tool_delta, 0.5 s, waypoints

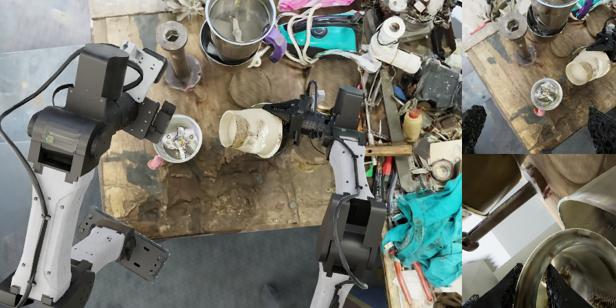R 94 1079 240, -92 24 31, -1 77 -64, 23. L -141 784 200, 24 88 41, 87 -1 -49, 94. Camera 1188, 1 99 13, 100 -1 0

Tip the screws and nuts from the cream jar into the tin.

R442457516463529472477 L500500500
